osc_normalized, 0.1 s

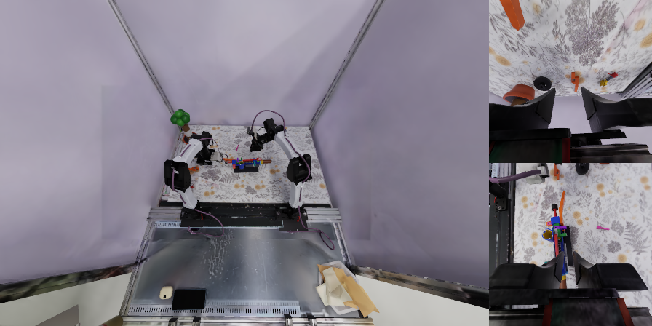R 387 -45 190, -2 83 -56, 99 -5 -11, 24. L 336 287 113, 4 3 -100, -99 10 -3, 57. Camera -175 -4 972, 50 0 -87, 1 -100 0

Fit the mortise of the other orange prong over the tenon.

[0.000, 0.000, 0.000, 0.000, 0.000, 0.000, 0.49, 0.000, 0.062, -0.037, 0.074, -0.013, -0.004, -0.32]
